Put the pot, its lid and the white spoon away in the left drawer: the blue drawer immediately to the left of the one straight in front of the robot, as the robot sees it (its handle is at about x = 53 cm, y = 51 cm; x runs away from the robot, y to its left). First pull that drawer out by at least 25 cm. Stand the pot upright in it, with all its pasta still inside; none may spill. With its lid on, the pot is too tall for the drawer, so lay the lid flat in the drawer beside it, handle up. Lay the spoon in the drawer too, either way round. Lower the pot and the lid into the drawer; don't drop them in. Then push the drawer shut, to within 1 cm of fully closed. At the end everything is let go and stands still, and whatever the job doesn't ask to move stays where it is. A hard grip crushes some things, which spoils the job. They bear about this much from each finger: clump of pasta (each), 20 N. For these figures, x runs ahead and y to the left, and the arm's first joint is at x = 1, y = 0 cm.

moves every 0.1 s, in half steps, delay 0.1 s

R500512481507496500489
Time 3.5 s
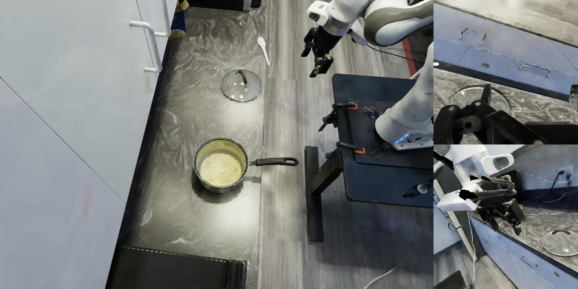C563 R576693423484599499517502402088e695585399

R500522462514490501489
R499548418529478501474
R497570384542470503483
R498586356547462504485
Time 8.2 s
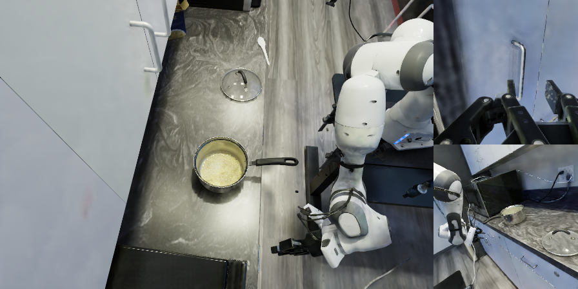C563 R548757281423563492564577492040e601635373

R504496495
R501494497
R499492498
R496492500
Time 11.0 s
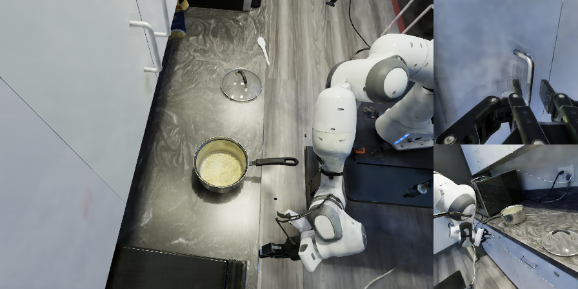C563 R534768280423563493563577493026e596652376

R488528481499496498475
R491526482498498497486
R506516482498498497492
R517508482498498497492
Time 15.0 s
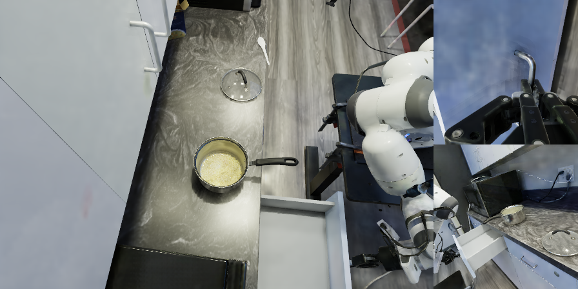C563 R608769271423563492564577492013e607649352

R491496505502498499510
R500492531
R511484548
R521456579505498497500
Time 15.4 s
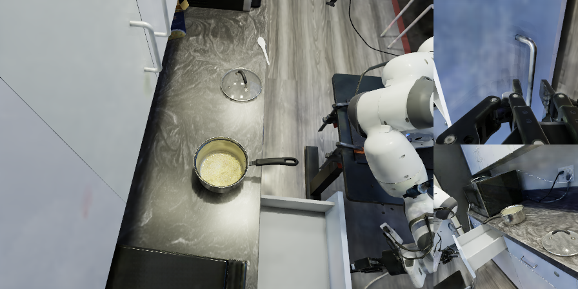C563 R610767268424564490564576491027e607648353

R524430607506496494500
R512396638505490492500
R499374663505484490500
R486370683508478490500
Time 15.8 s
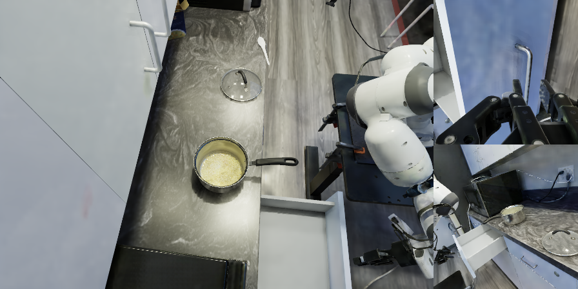C563 R616758274427568488569572491027e605642361

R480378693514472492500
R467402699520472495500
R462424697527474498500
R447448697533478501500
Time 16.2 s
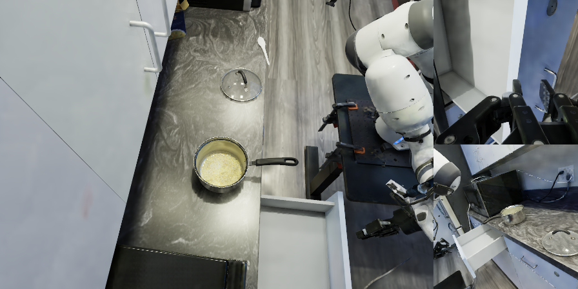C563 R611736296434573481574567500027e606622394

R440464692538484500500
R427478691541490498500
R453494644533494496500
R481508599523494495500
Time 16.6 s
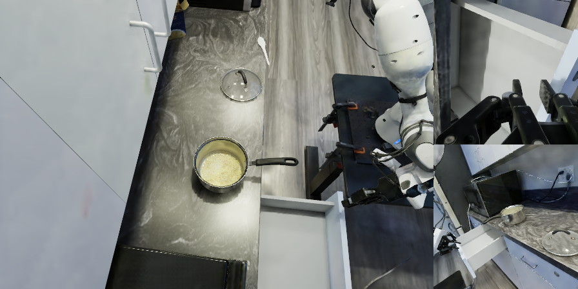C563 R601729316434574487574567511027e615612417

R508516559517494497500e543464513
R519518538512494497500e530468491
R517518532511494498500
R513518532512496500500
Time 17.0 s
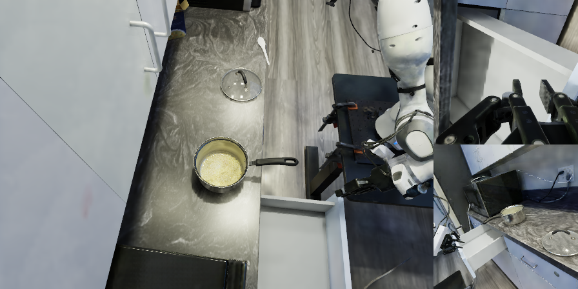C563 R598729322436576490574565514027e621610424

R507514531509498499500
R503510524507498500500
R499504514
R499502506
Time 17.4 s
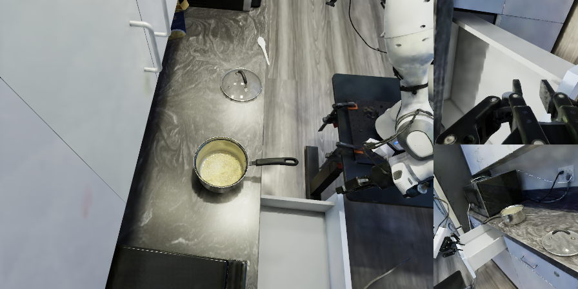C563 R600731325436576492574565518027e623607422

R500500500
hold
R501498497
R501498497
hold
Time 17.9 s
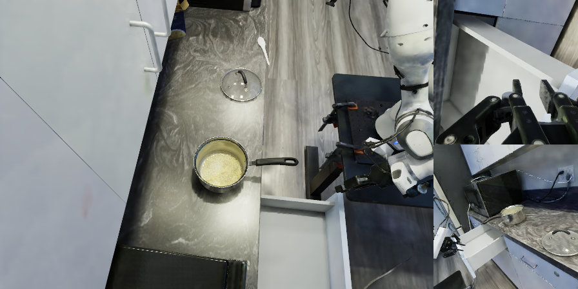C563 R600731326435576493574565519027e624606422

R502500496
R502500496
R502500496
hold
hold
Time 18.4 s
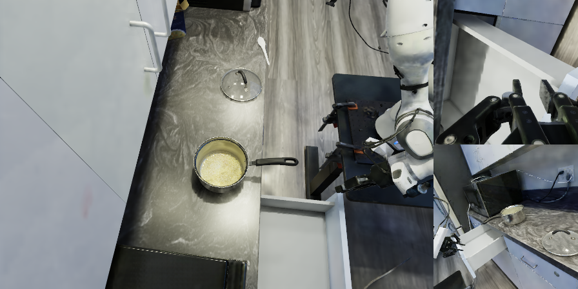C563 R600731326436576492574565519027e624606422

hold
hold
hold
hold
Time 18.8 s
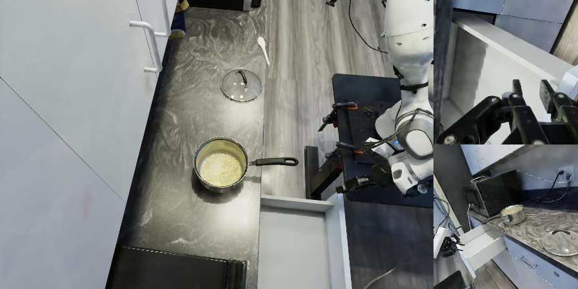C563 R600731325436576492574564519027e624607423

R476504507501502497500
R455506511501504494500
R419510524503508489500
R393514533502508485500
R393512552504510479500
